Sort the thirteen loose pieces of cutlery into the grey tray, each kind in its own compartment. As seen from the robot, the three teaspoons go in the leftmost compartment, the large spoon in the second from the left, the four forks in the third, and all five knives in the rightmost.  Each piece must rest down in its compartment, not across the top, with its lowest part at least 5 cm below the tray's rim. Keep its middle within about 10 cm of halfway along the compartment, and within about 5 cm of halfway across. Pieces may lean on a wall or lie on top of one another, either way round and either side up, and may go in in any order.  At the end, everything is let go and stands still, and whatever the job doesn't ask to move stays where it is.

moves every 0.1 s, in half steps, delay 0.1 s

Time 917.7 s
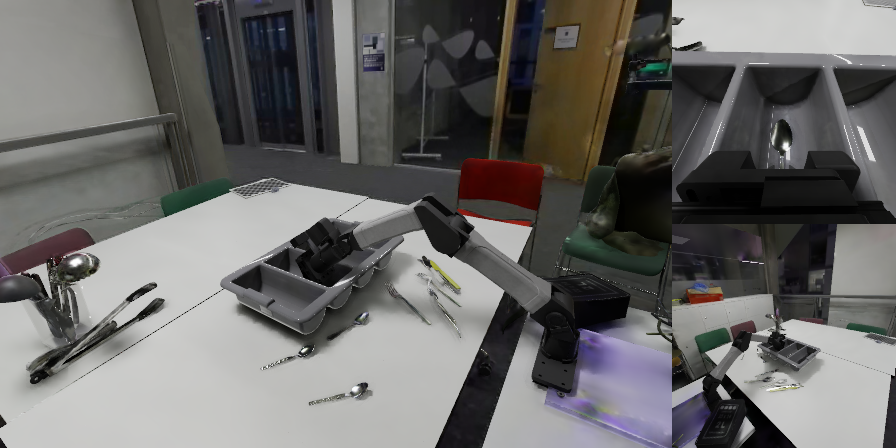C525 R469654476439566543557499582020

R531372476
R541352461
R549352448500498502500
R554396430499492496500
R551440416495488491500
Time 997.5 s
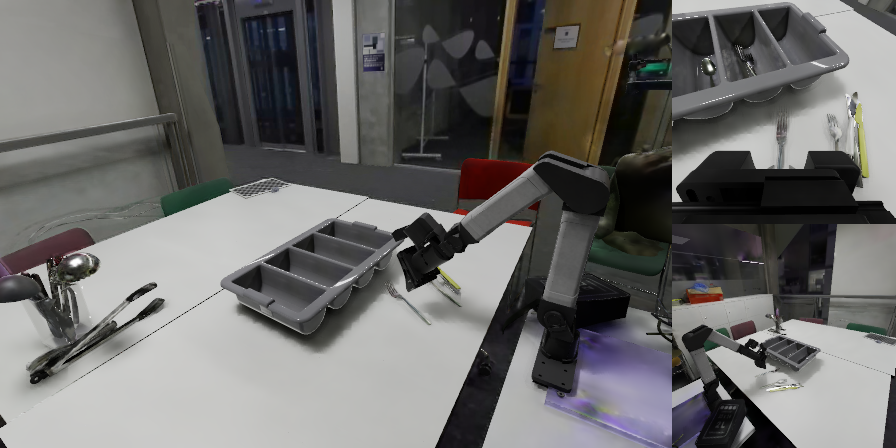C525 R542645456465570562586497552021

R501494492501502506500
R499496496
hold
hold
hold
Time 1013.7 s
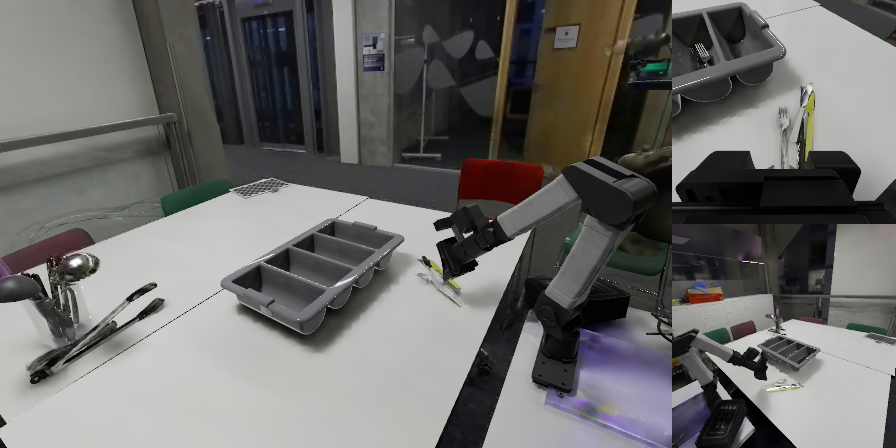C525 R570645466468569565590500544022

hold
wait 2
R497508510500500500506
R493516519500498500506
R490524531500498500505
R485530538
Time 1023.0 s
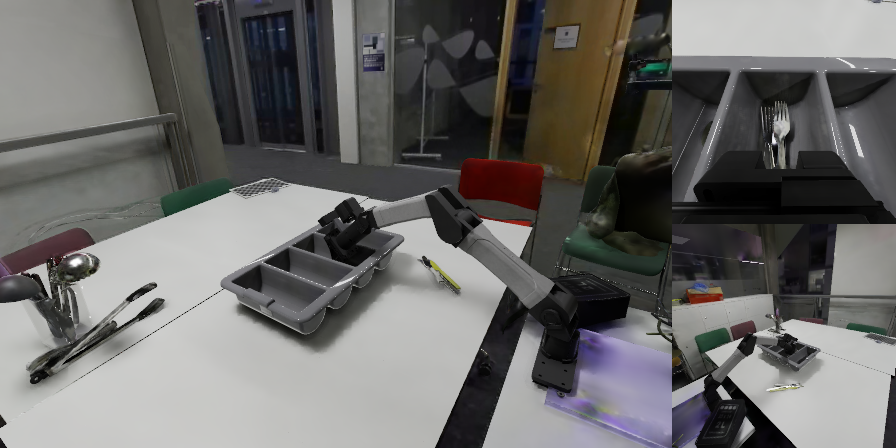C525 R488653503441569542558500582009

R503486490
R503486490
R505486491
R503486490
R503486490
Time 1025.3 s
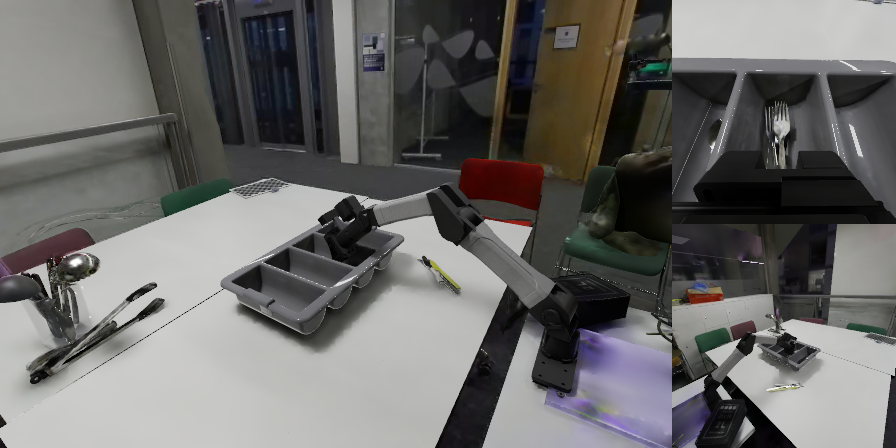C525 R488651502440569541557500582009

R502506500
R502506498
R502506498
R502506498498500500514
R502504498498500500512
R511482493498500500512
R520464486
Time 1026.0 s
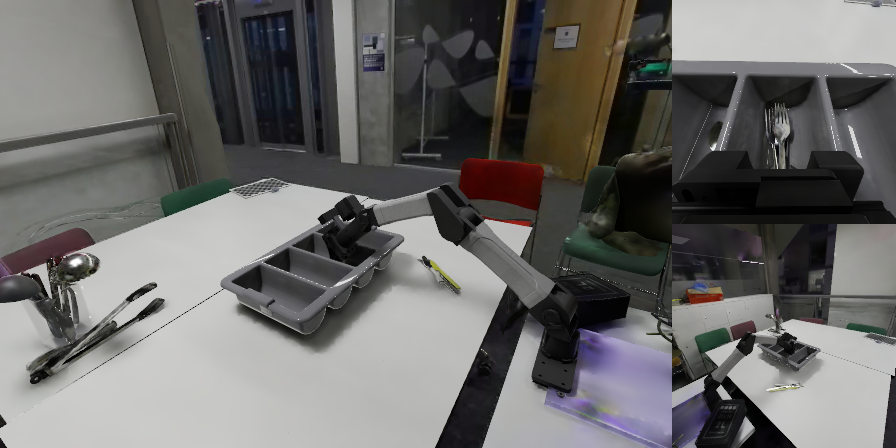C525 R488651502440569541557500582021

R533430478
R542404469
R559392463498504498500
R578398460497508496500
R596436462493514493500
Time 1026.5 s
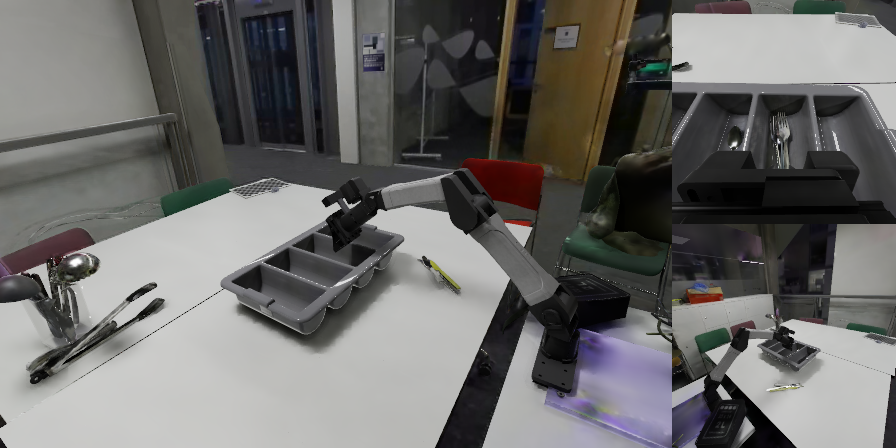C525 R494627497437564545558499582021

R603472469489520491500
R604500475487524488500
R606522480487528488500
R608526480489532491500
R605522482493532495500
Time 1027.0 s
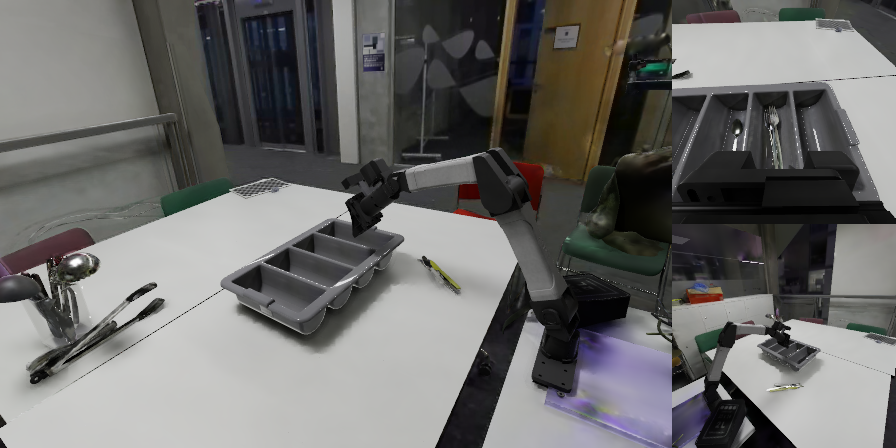C525 R511622493445567550567499574021

R600518491496536499500
R597514497500538502500
R591516498500538502500
R591526498500538502500
R591534496500538500500
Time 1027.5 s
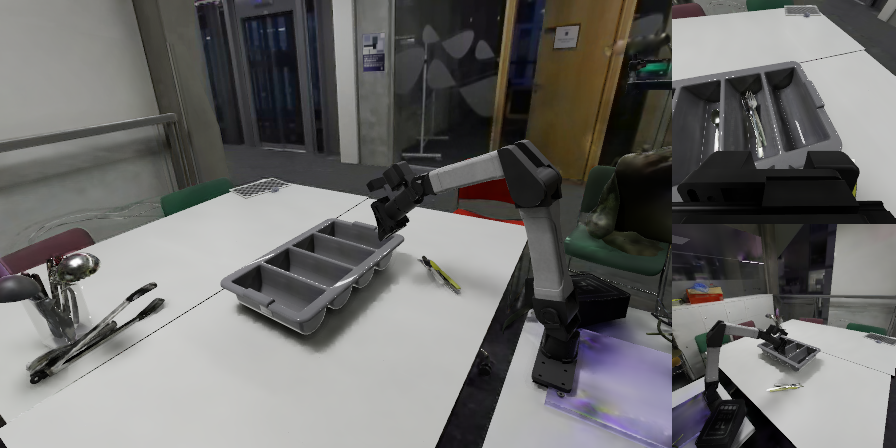C525 R529624491456567560581500559021

R589540496500538500500
R589546496500538500500
R587550497500538502500
R585552497500536502500
R585554497502534502500
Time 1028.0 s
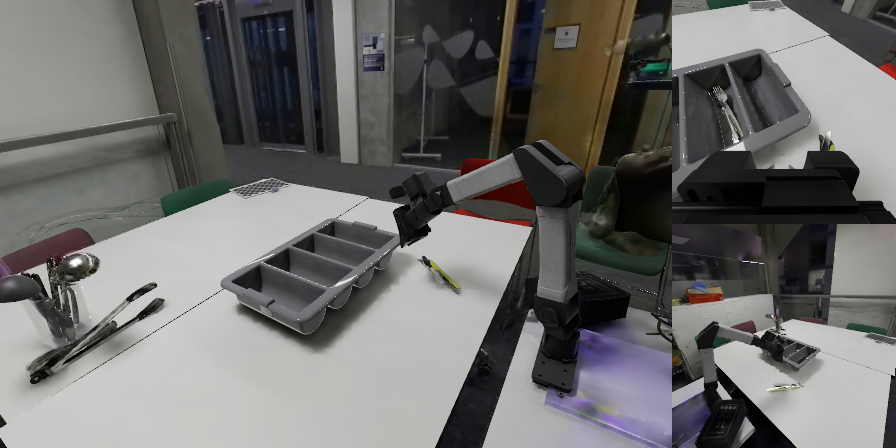C525 R546631489471567568591499541021

R583554495502534502500
R579554494502532502500
R553536497502522502500
R547532498502518502500
R543528498502516502500
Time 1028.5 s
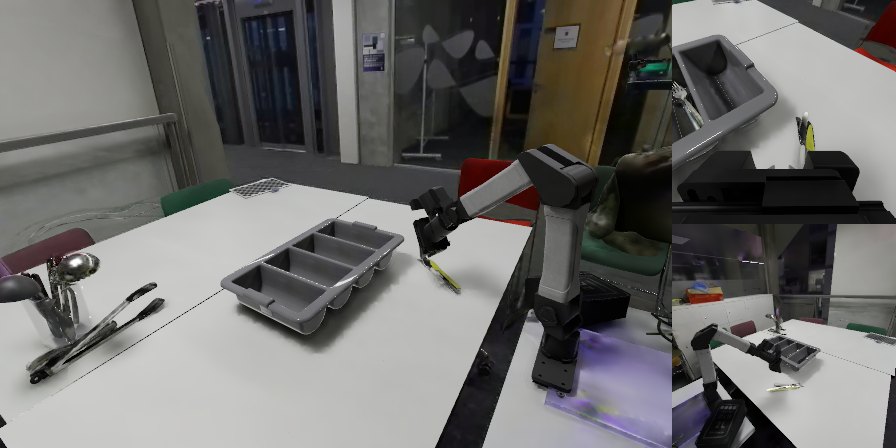C525 R559639489482566572597499526021

R547532494502516502500
R547534492498514500500
R537530493498510500500
R529526494498508500500
R525524493498506500500
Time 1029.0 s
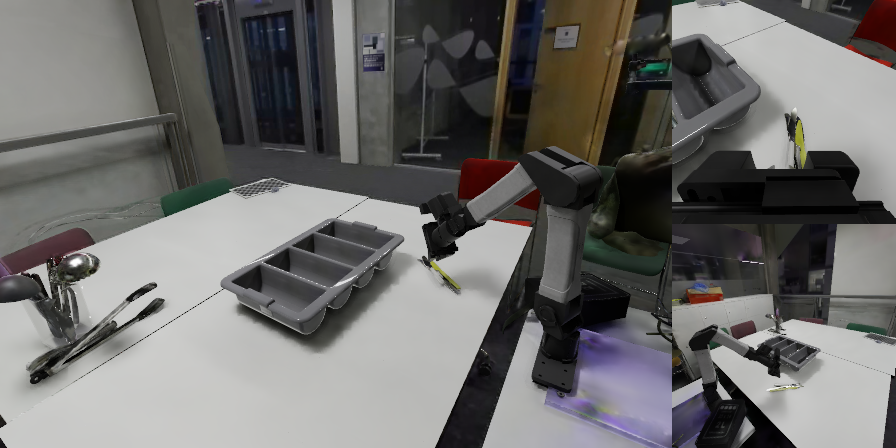C525 R565642489485565574598499520021

R526524489
R528526488
R528526488
R526526487
R518522488
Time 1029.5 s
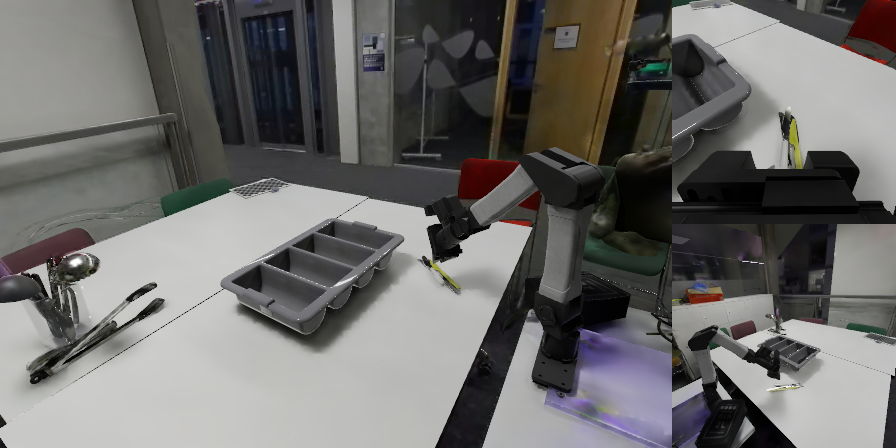C525 R569644489487565575599500517021

R512520487
R508516487
R508518487
R508518485
R510520485
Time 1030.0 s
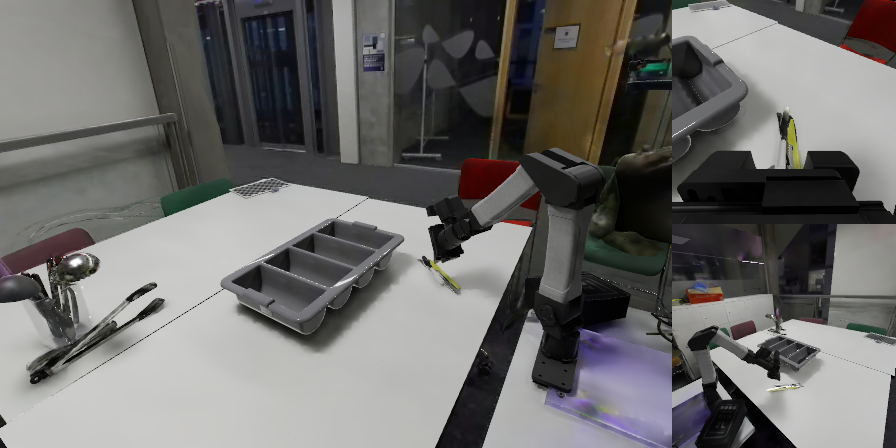C525 R569644489487564575599500517021

R508518487
R507512491
R503506496
R502504498
hold
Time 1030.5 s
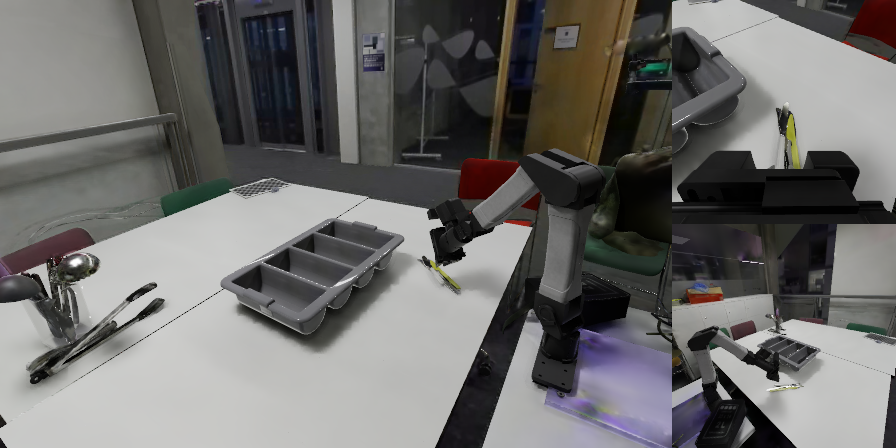C525 R570646488487566574598500518022

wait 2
R496508512500504500506
R495514524500506500506
R491520539500508500500
R489522555500510500500
R486520561504512503500
R487516555506512503500
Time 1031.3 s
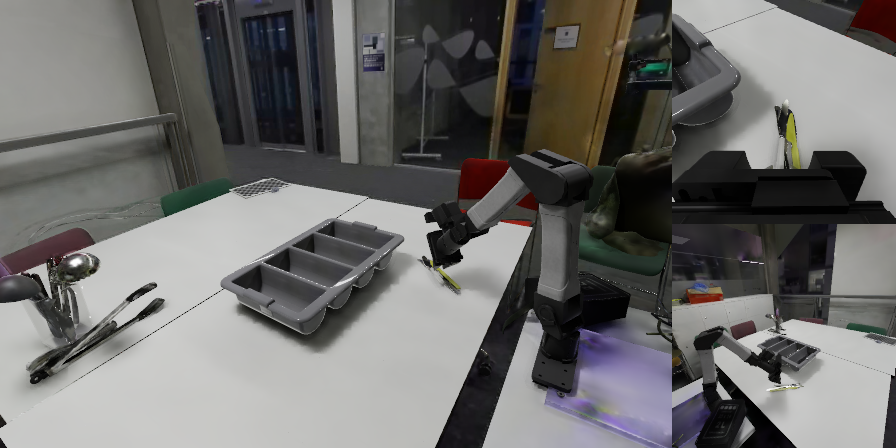C525 R569651492489568572599498516027

R491510541506510503500
R492514529506508503500
R495514524505508505500
R495516524505508505500
R495512520503508504500
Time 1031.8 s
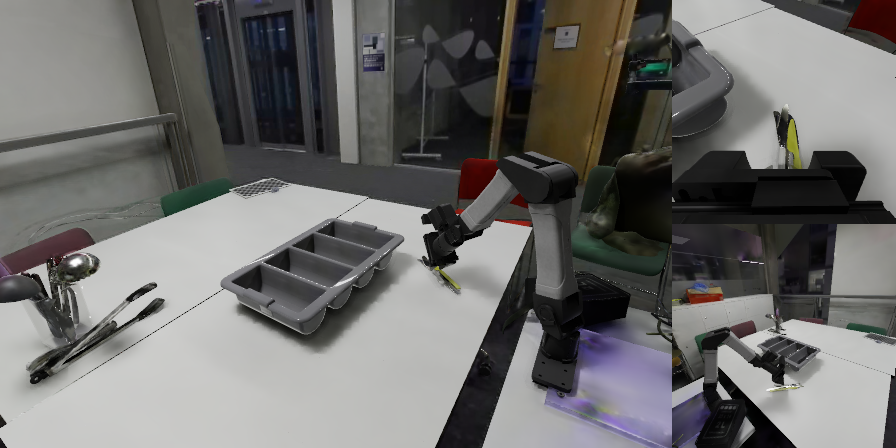C525 R568654495490567573599498515027

R496514516504506503500
R496516514504506503500
R498518512504506503500
R499520508502506502500
R501522504
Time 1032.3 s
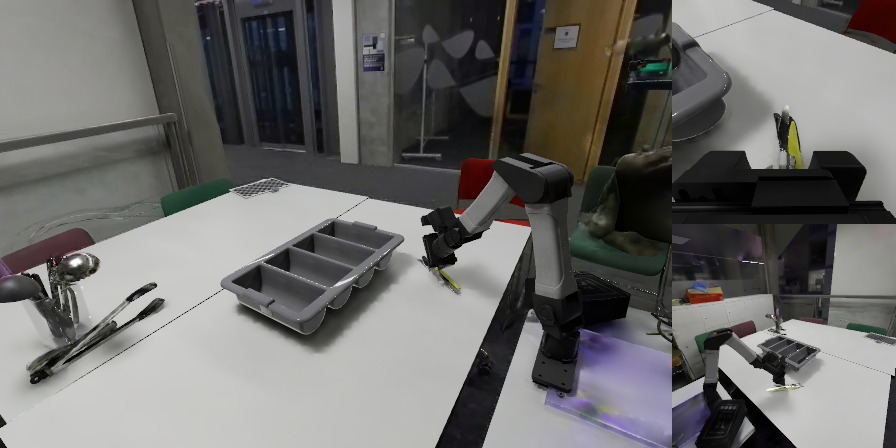C525 R568655497490566574599499514027

R502520502
R502520500
R502518500498506500500
R502518500
R504518501498506500500
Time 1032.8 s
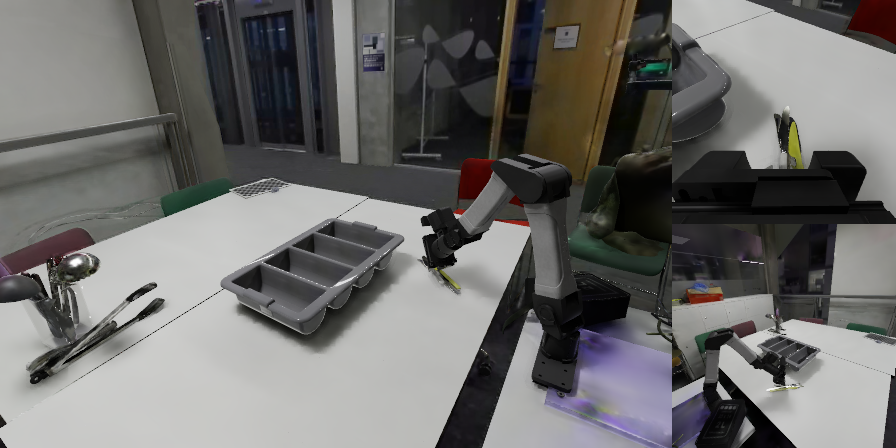C525 R568657497490566574599499514027

R502514500
R500506502
hold
R497498504
R498498502
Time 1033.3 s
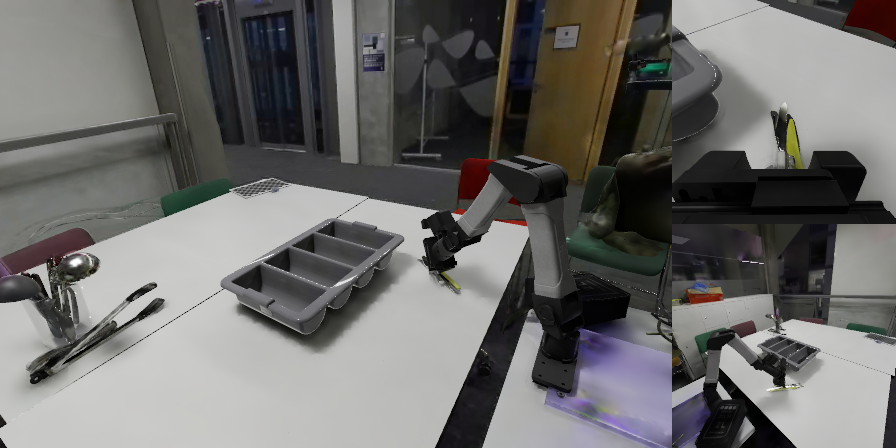C525 R568658497492567574599499511027

hold
R498498502500498500473
R500498502500500500473
R498498500500500500486
R498498500500498500490
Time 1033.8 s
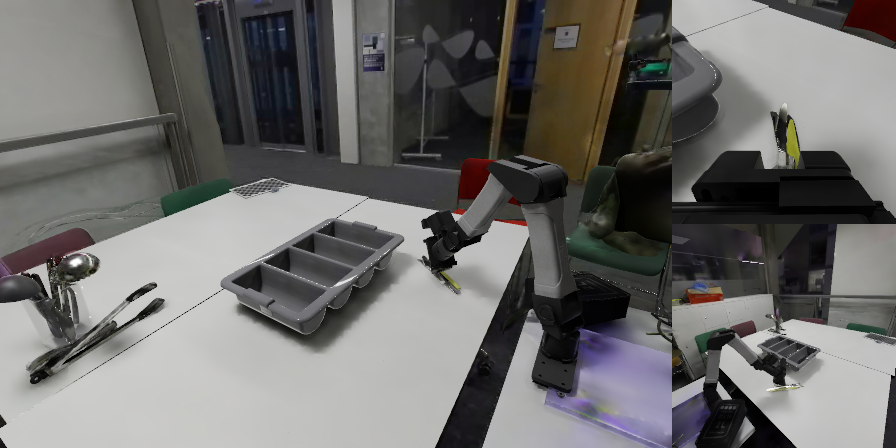C525 R568658497492566574599499511011

R500498502500500500490
R500498502500500500490
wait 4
R497470504502500500490
R497442508504500503490
R495400507506494503490
R495360507508490503490
R491336507508478503490
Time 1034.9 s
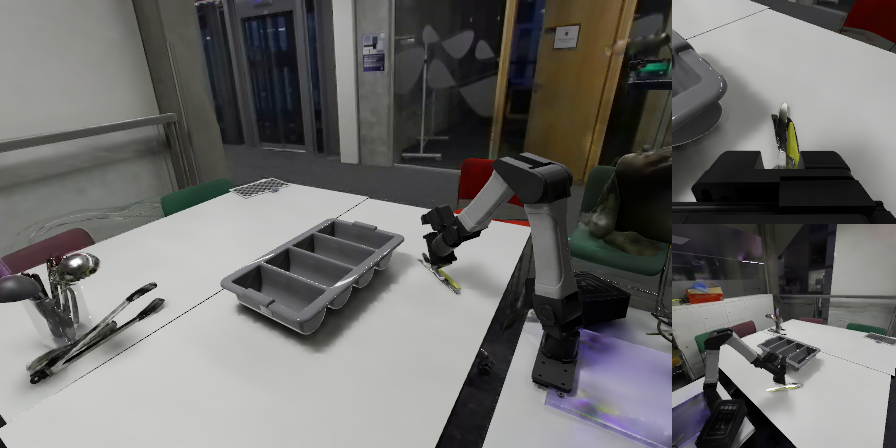C525 R568649498491566575599500512011

R494338501504470501490
R482370498497462496490
R467404494491456493490
R442450496489454491490
R428480499489454492490
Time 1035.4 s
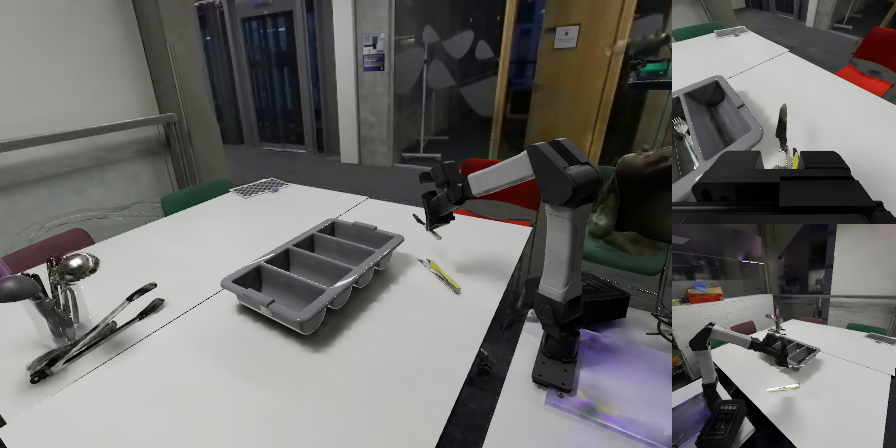C525 R561619504475559577596502530011

R427508502487458490490
R419524503487456490490
R416520507491456493490
R416510513495458495490
R413504517498458498490
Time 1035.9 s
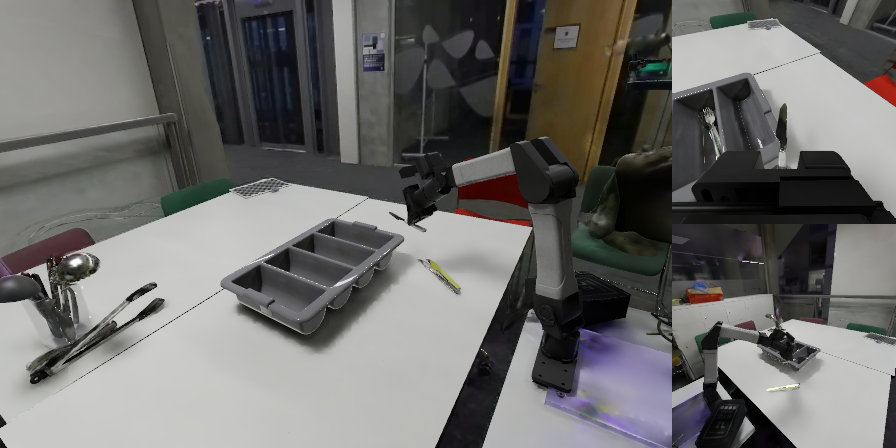C525 R547620509461563567586501550011

R411502519498458498490
R409504518498458498490
R409510518499458496490
R411514519499460496490
R413516517497462496490
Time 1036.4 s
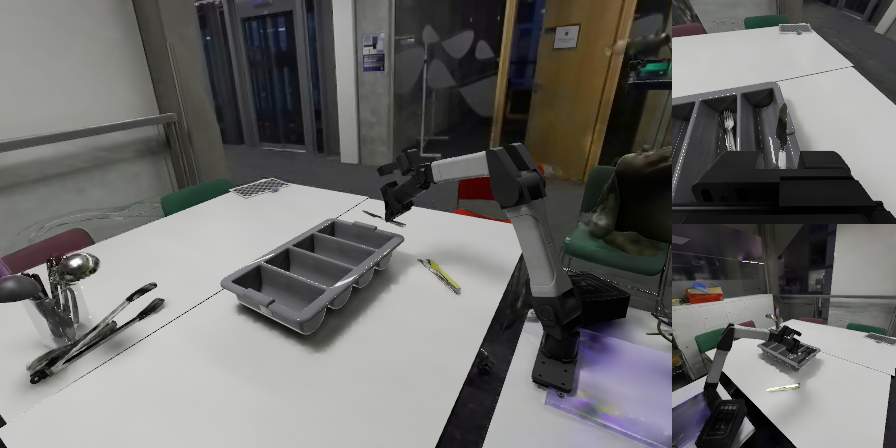C525 R528620518445562557572500569011

R439516504497470496490
R443520507495474495490
R442526511495474495490
R428526527496474497490
R435554518495480495490
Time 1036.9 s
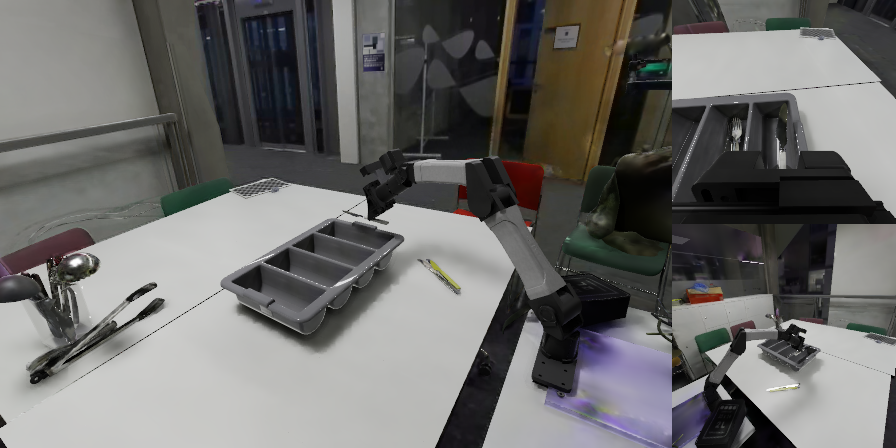C525 R516621526438560551563500577011

R447578507493484493490
R469574490491490493490
R484582486489492491490
R494582485491494491490
R495574489495494493490
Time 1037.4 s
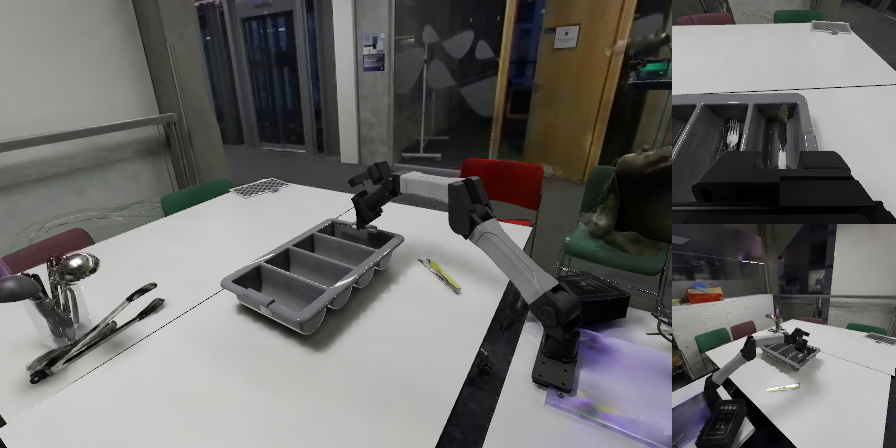C525 R510633527438564546560501580011

R495586489495494493490
R495586491495494493490
R493574495499494494490
R492566497501494496490
R492556497501496496490
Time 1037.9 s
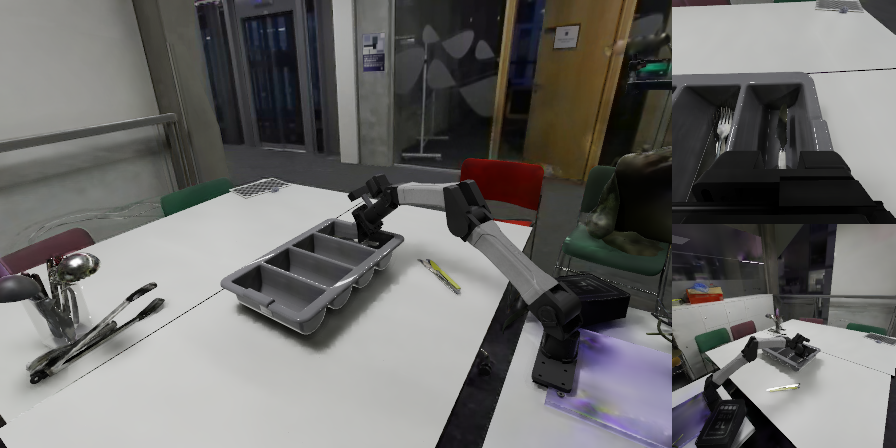C525 R511645526440568542560502580011

R490548497
R490544497
R493538495
R493536495
R495536495
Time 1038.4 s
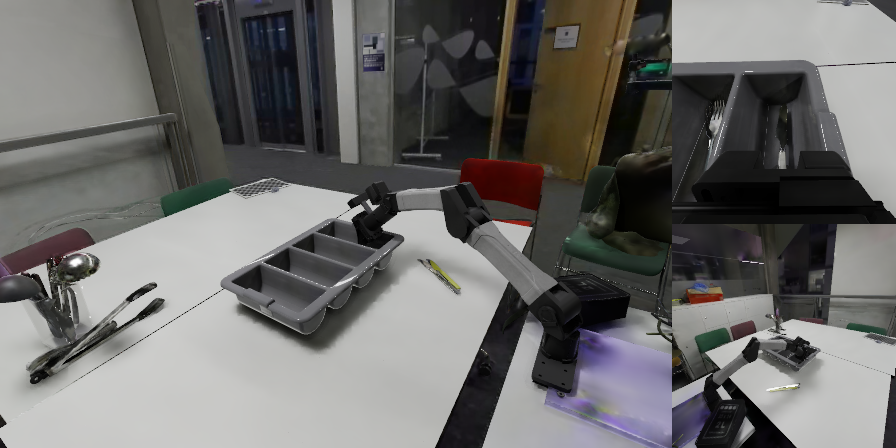C525 R510650526440568542560502580011

R495538495
R497542494
R497540494
R497534494
R497530494
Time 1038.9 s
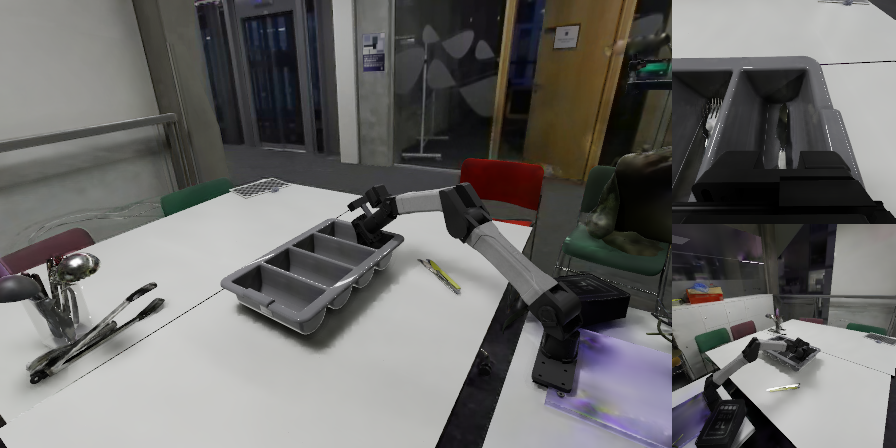C525 R510652526440568543559502580011

R499528494
R499526494
R499524494
R499516496
R498506498
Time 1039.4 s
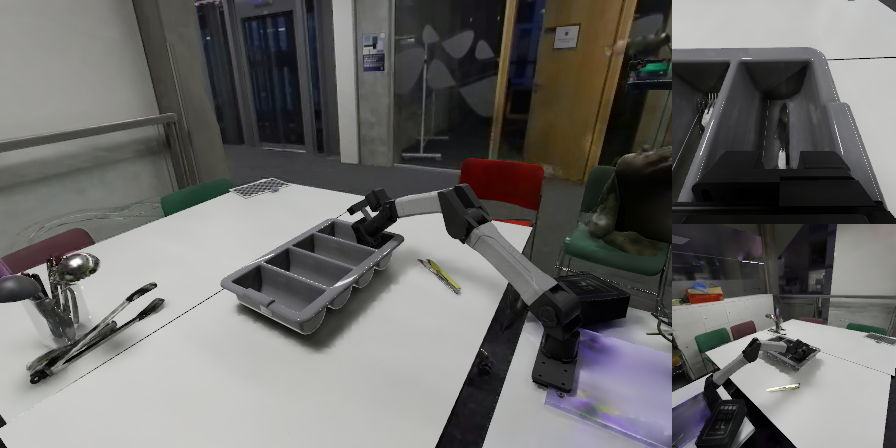C525 R510656525441569542559501581011

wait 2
R500496500
R500494500
R500496500
R500494500
R500496500
R500496500
R500496500
R500496500
R500496500
R500496500
R500496500
R500496500
R500496500
hold
R500496500
R500496500
R500494500498500500514
R500492500498500500511
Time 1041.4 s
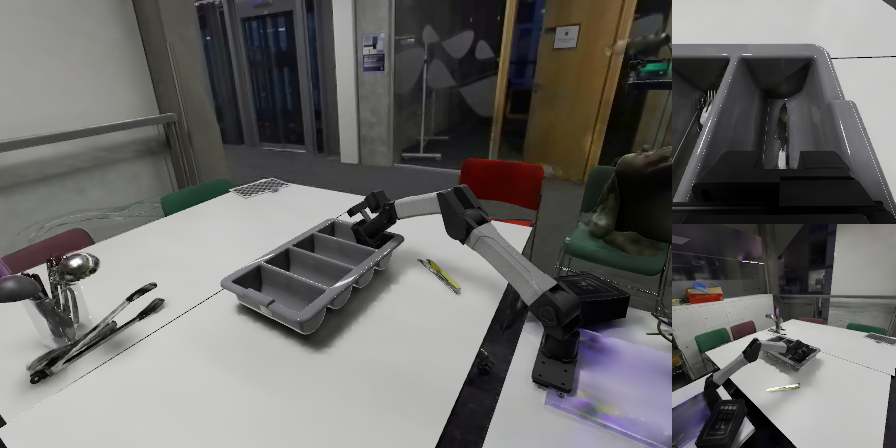C525 R510655525441569542558501581018

R504468499502500500510
R511452495
R524420485502500500500
R535380480
R550348474505500505500
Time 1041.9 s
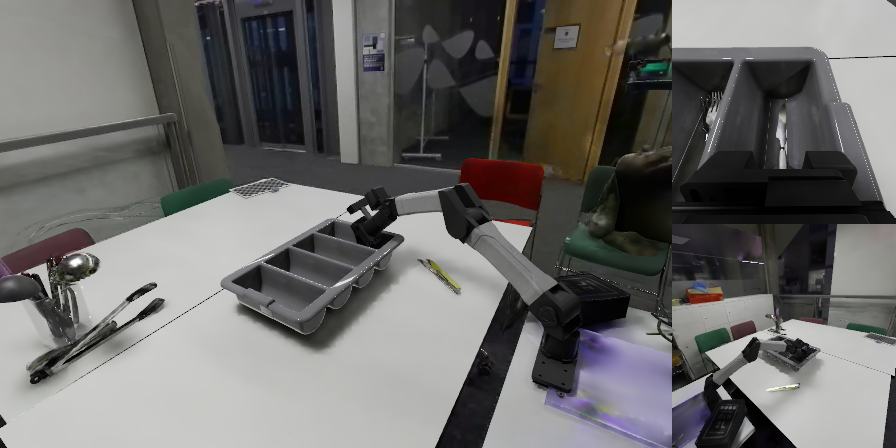C525 R512651523442571540558502581019

R558334471509502505500
R573366467505508505500
R583408467502516502500
R587448465498520500500
R563480478498518500500
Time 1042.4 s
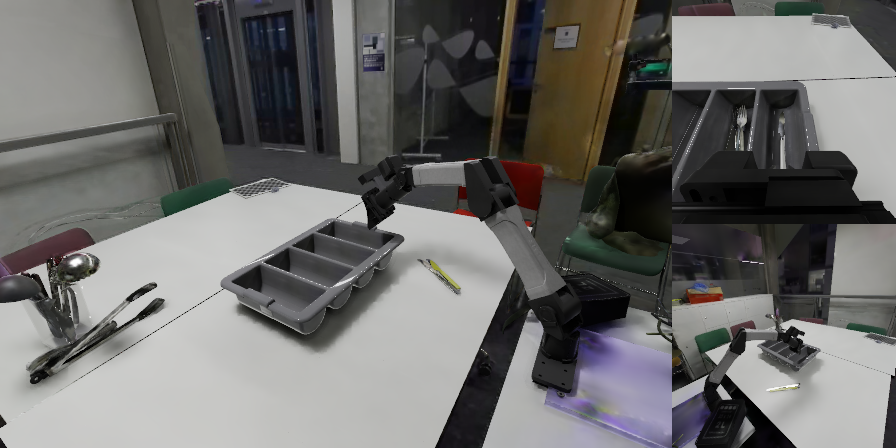C525 R523625516442568545562500579019

R563490482500522502500
R569486483503526504500
R586482477505532505500
R566468493509526507500
R561468500513530510500
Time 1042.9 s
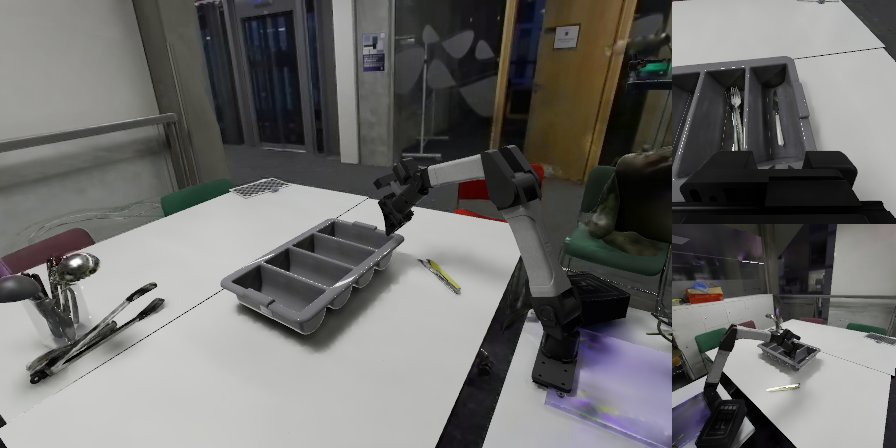C525 R537628508451573549571501570019

R563482498515532510500
R579502484511536508500
R562500492509528507500
R559502500511530508500
R558506502513532510500
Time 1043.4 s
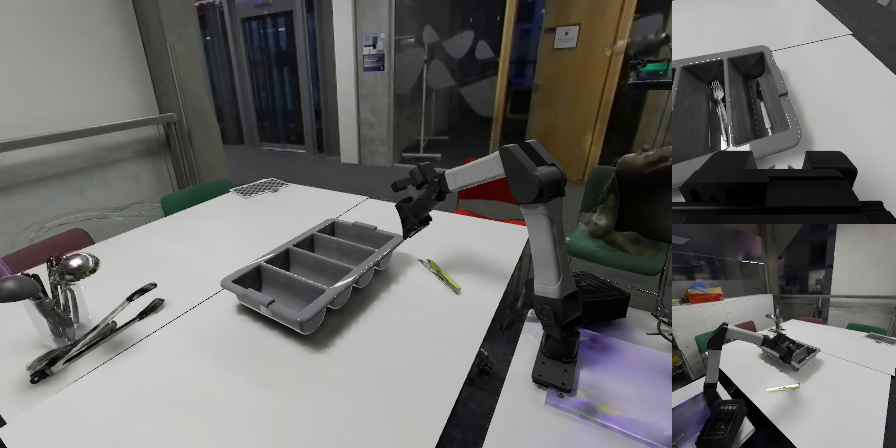C525 R548630504459571557581500558019

R570518489511536508500
R555510495511530508500
R553514499511530508500
R553516499513530510500
R564528492513532510500
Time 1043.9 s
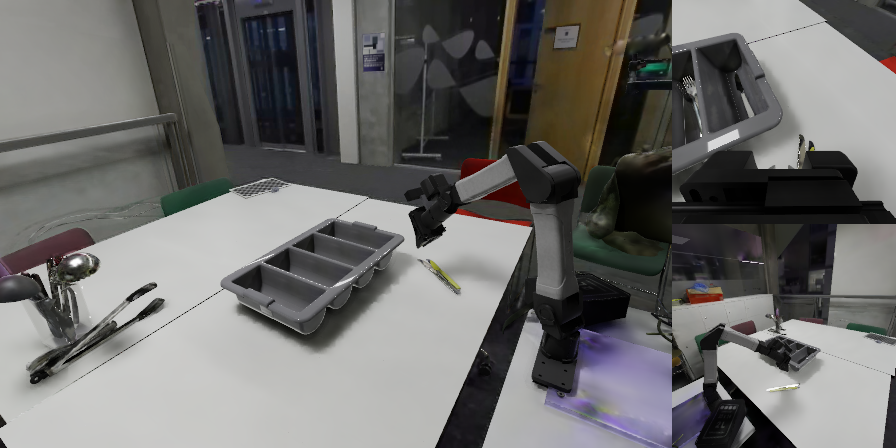C525 R560639499470571564590499543019

R553520497511528508500
R546514502513524508500
R538506505515520508500
R538508503515518508500
R538508501511516508500
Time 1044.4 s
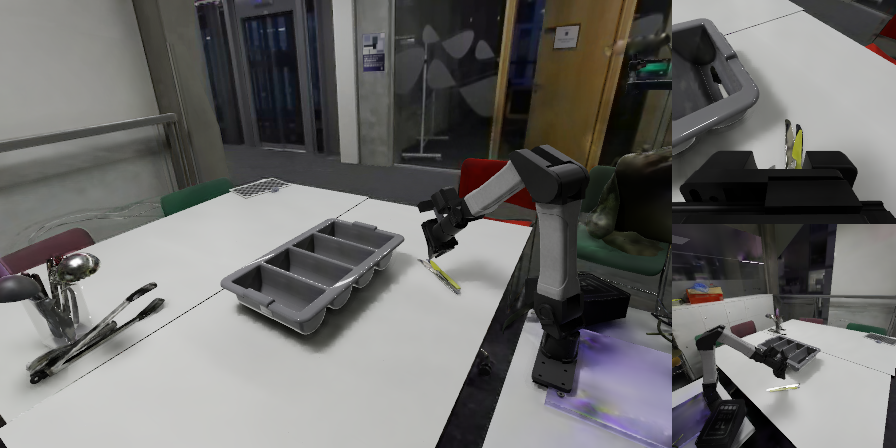C525 R569646495478571567595498532019

R530502504511514508500
R524496505511512508500
R520492505511508508500
R520494505511508508500
R520494503511506508500
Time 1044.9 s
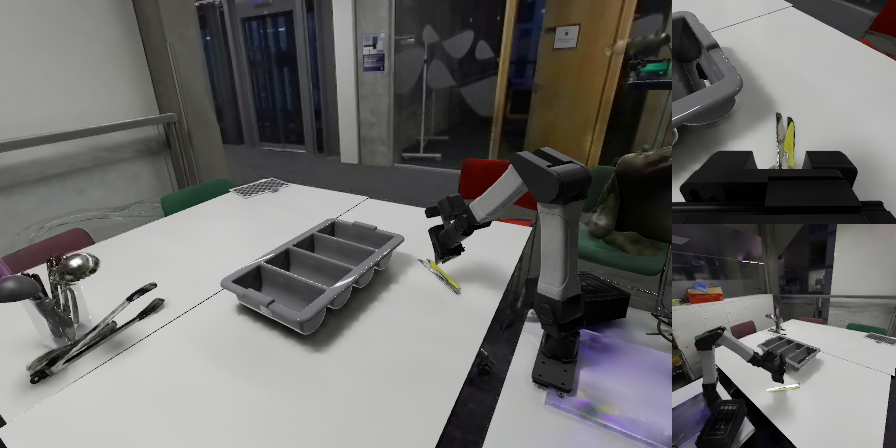C525 R572649495481570569596498528019

R520496501509506505500
R518496500509506505500
R514492504509504505500
R512490504509504505500
R509488505507504505500
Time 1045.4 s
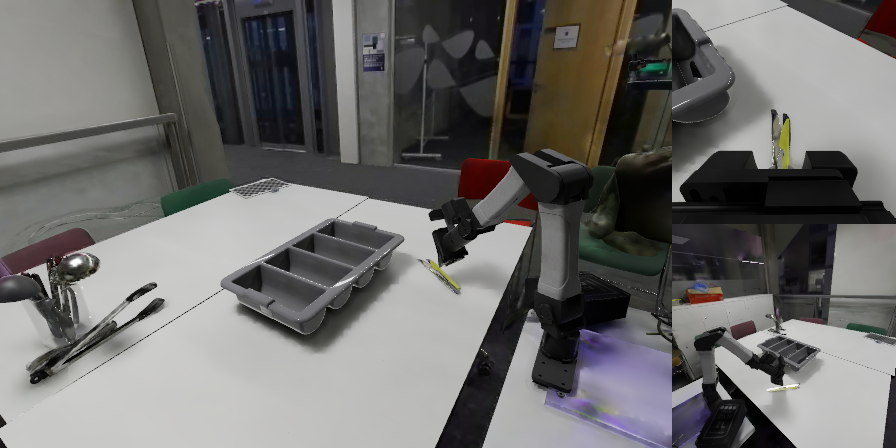C525 R574651494481569570596499527019

R507488505507504505500
R507488505507502505500
R508488503507504505500
R506488503505502505500
R502492502
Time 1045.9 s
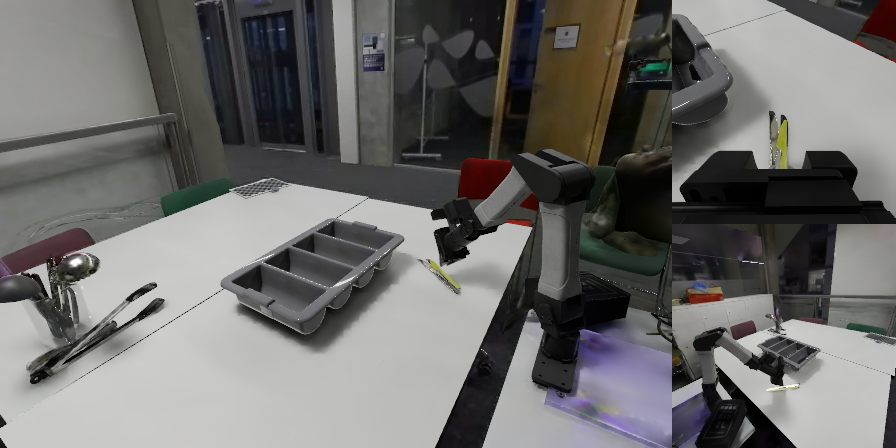C525 R575649495482567572597499526019

R500496502
hold
R499504496
R499504496
hold
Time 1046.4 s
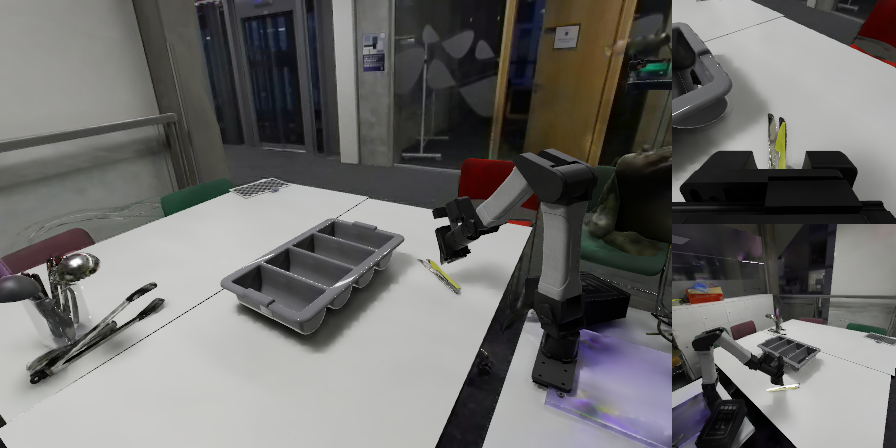C525 R575649495481566573597500525019

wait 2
R498508512500500500508
R499516524500500500508
R498526534
R499534540
R496526534
R494520527
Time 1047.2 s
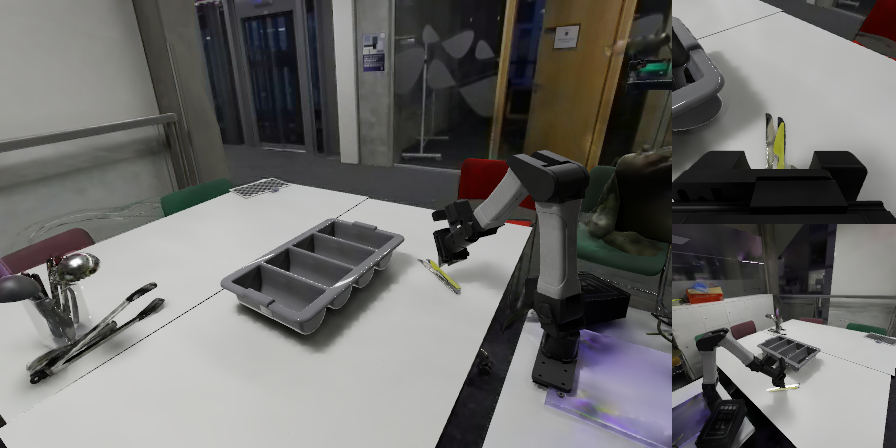C525 R576654498482567572597500524028

R495516526
R495518524
R497516520
R498516518
R498518516
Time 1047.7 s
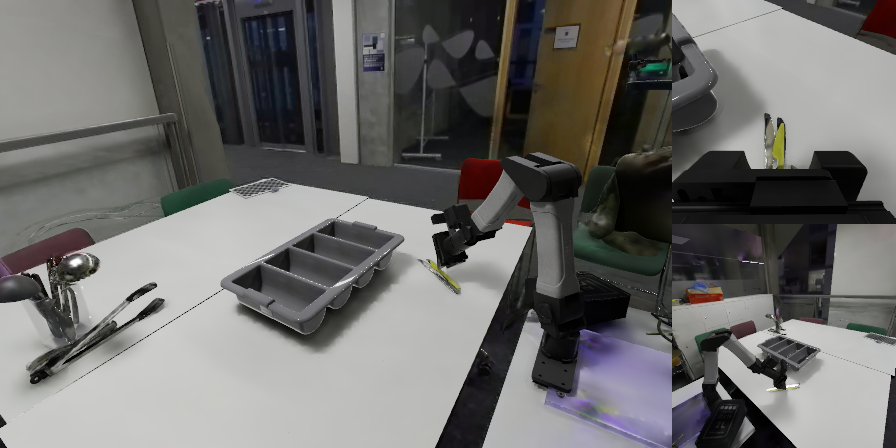C525 R575655499481566572597501525028

R498520514
R501522510
R501522508
R501520506
R501520504
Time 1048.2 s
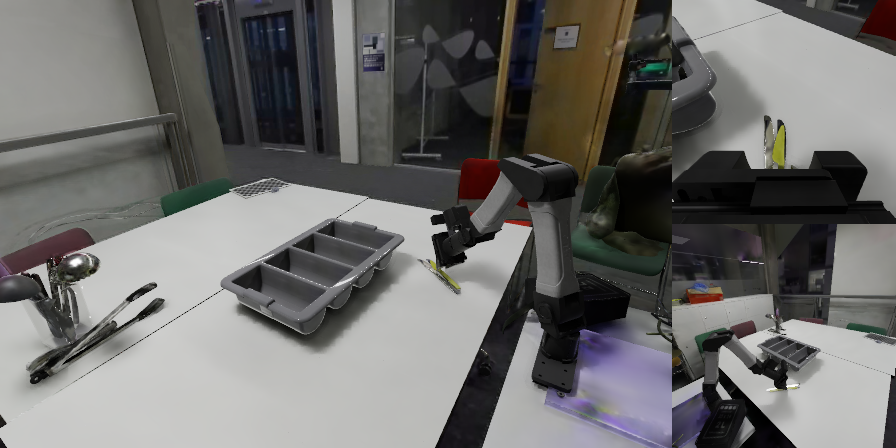C525 R575656500481565573597501525028

R502520502
R504520503
R504516501
R502508502
R502504500
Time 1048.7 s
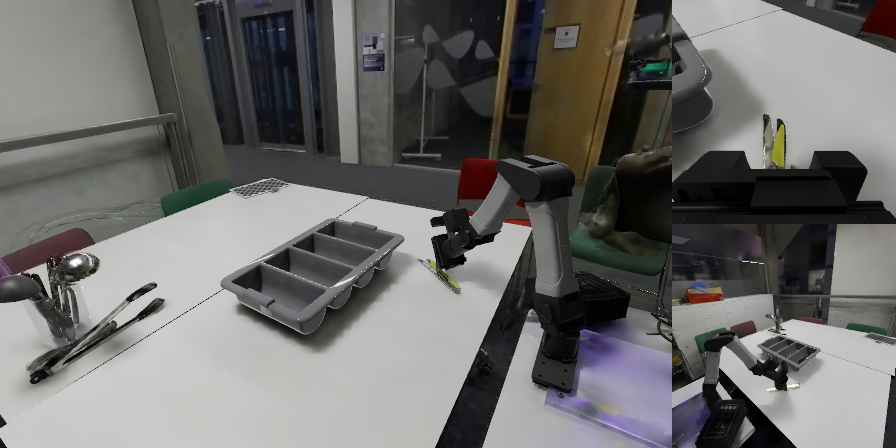C525 R575658501481565573597501525028

R502504500
R502504500
R502504498
R502504498
R503504496
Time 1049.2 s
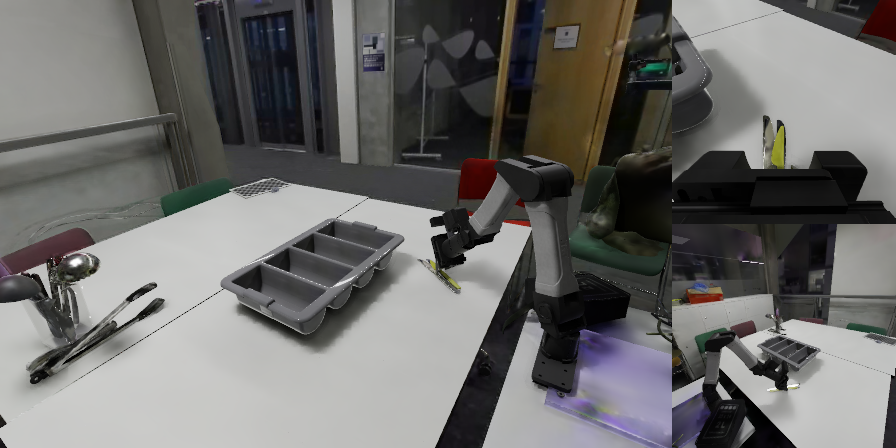C525 R575658501481565573597500525028

R503504496
R503504496
R503504496
R501504496
R501504496
R501504496
R501504496
R501504496
R501504496
R501504496
R501504496
R501504496
R501504496
R501504496498500500473
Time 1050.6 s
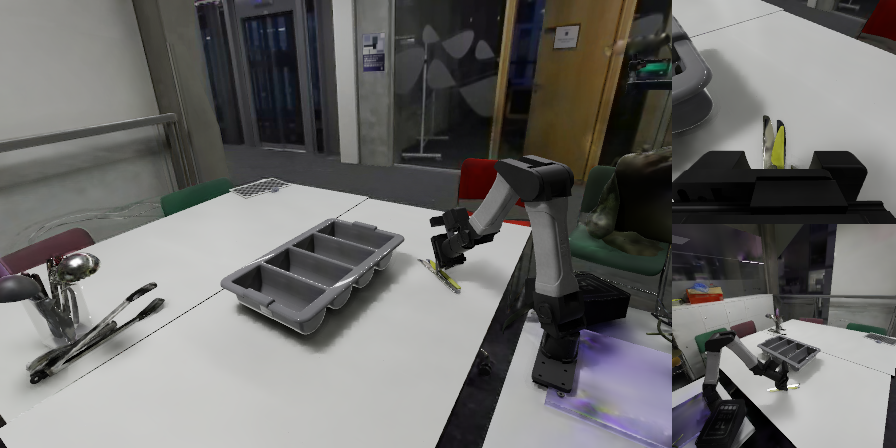C525 R575658501481565573597500525028

R501504496498500500473
R503502496498500498486
R503502496498500498490
R503502496498500498490
R503502496498500498490
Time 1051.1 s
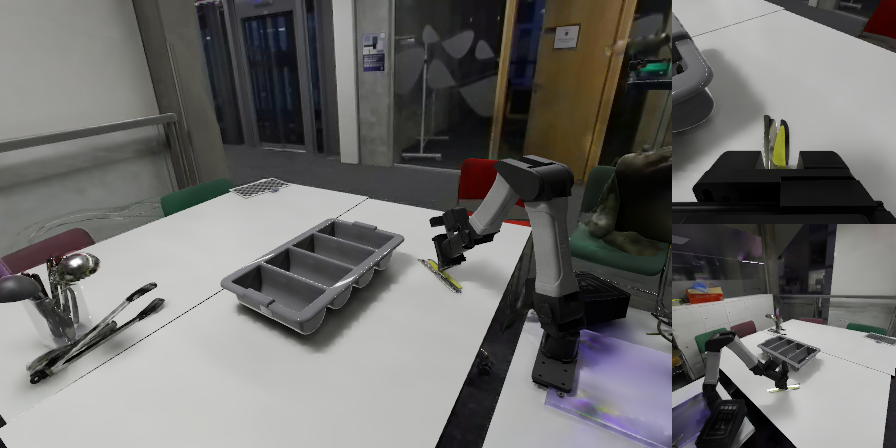C525 R574658501480566573597501526010

R503502496
hold
hold
R502502498
R503502496
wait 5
